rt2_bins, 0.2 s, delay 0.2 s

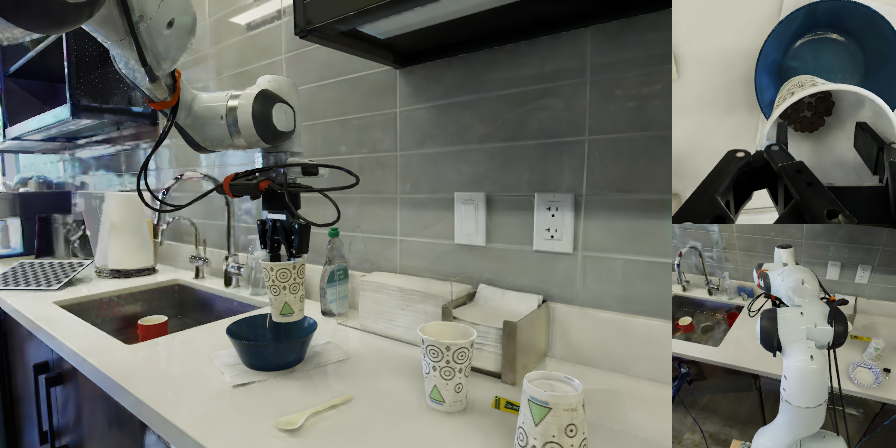R 633 202 181, 1 0 -100, 11 99 0, 49. Camera 102 -410 343, 74 67 -10, 67 -74 -2

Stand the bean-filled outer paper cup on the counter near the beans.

0 128 128 128 128 128 128 102
